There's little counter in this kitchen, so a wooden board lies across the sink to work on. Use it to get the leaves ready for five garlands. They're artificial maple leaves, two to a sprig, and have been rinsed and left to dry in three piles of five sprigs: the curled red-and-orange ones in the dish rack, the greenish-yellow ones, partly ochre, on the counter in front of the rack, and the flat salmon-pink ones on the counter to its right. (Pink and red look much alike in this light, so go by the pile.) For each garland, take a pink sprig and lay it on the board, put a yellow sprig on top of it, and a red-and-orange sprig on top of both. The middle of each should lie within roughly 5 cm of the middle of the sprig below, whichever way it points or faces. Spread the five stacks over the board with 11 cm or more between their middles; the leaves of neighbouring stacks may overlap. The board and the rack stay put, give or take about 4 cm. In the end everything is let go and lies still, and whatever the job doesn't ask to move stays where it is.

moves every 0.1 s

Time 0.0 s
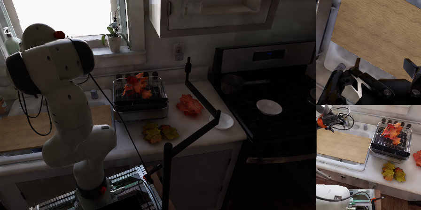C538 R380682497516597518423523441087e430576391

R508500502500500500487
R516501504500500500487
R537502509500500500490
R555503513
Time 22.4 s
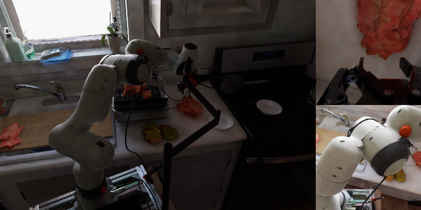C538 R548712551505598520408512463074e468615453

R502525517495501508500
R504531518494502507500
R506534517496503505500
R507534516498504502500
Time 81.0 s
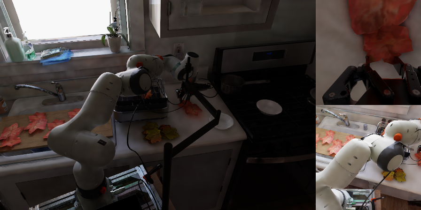C538 R545730556495599511406499467053e469636463

R496461478
R494458465500501502490
R489458447501501502490
R485458434503500503490
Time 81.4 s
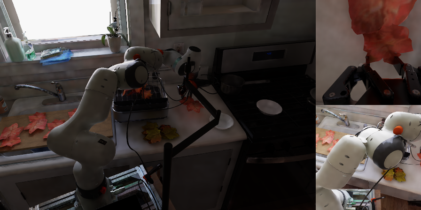C538 R547719548496599511405499469053e465624459

R480458428504500502490
R474458426504501502490
R466456431504501502490
R460455438505501502490
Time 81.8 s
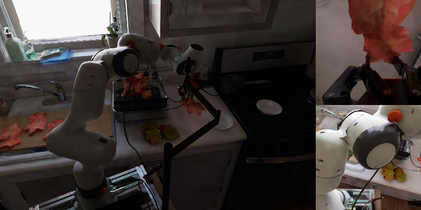C538 R544707529495599513404498472053e458604449

R454455447505501501490
R450455453505501501490
R443457460504502501490
R439458466503503500490
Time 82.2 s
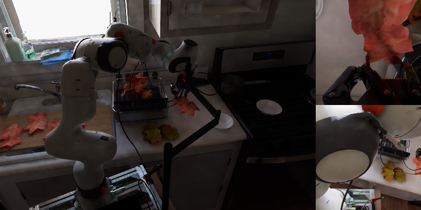C538 R531695516494599514404498473053e450589433

R433462473503504500490
R429465479503505500490
R424469484503505500490
R422471487503505500490
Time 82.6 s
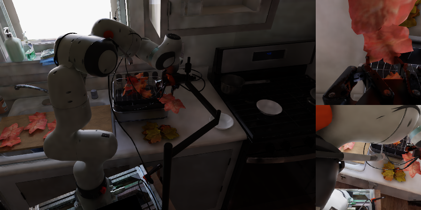C538 R510686510495599512403498476053e444580413

R420475491503505500490
R419477495503506500490
R419481498503506500490
R419485500503506499490
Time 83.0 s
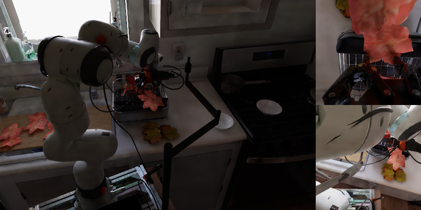C538 R485681508495599511402497479053e442577397

R421490501502506499490
R422494503502506499490
R425499505502507499490
R427502506502507499490
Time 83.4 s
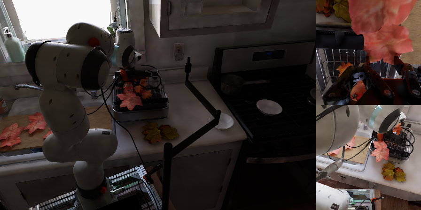C538 R459680508496599511401498483053e440576390

R430508507503507500490
R432513508503506500490
R437520509503506500490
R440525510503506501490
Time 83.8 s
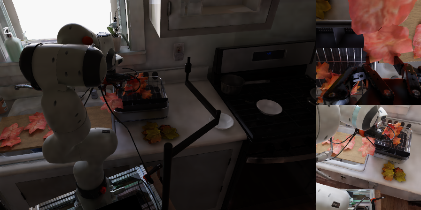C538 R436685509497599512401499487053e437576391

R446533512503506501490
R451540514503506502490
R459549514502505502490
R464555514502505502490
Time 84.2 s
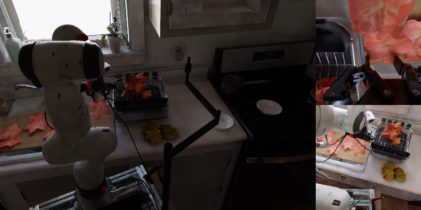C538 R421697510498599515401500489053e434576397

R474558513502505502490
R481559513501505502490
R489552512501504502490
R494545512501504502490
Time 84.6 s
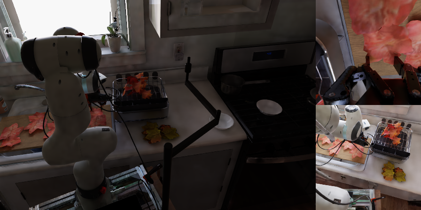C538 R415714510498599515401499490053e430578410

R497534512501504502490
R499526511501503502490
R500518511501503502490
R501513511
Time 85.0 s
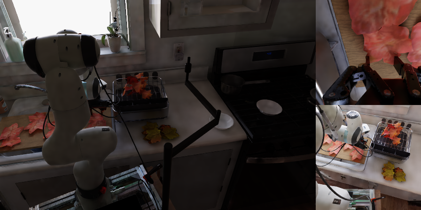C538 R414722510498599515400499492053e427580417

R501507511
R501504511
R501501511
R501500511
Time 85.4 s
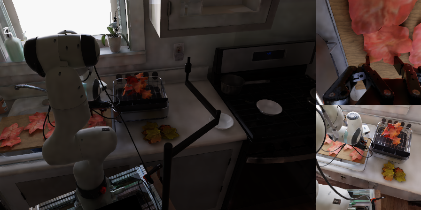C538 R414723510498599515400499493053e427580419

R501500511501500502514
R501500511501500501514
R501500510501500501514
R501501508501501500506
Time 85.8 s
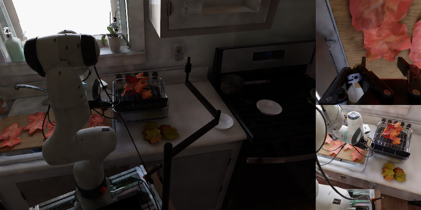C538 R414723512497599516400498493067e427580419

R502501505
R502501502
hold
hold
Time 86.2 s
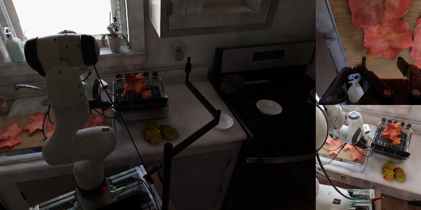C538 R414724513497599516400498493066e426581420

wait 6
R500492498
R500485497
R501470494
R502457490
